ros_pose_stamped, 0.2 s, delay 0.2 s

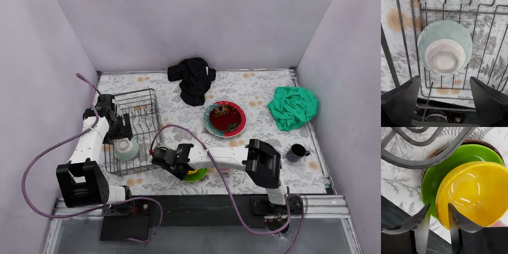R 133 75 69, 30 17 -94, 81 -56 16, 25. L 255 339 128, 29 10 -95, 25 -97 -2, 71. Camera -181 17 960, 51 2 -86, 0 -100 -3
right_pose: {position: {x: 0.1330, y: 0.0749, z: 0.0689}, orientation: {x: -0.866, y: -0.467, z: -0.177, w: 0.002}}
right_gripper: {position: 0.0252}
left_pose: {position: {x: 0.2550, y: 0.3389, z: 0.1278}, orientation: {x: -0.980, y: -0.125, z: -0.153, w: 0.032}}
left_gripper: {position: 0.0705}

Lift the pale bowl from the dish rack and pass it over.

right_pose: {position: {x: 0.1296, y: 0.0771, z: 0.0910}, orientation: {x: -0.867, y: -0.466, z: -0.175, w: 0.006}}
right_gripper: {position: 0.0260}
left_pose: {position: {x: 0.2605, y: 0.3421, z: 0.1072}, orientation: {x: -0.982, y: -0.128, z: -0.139, w: 0.024}}
left_gripper: {position: 0.0695}
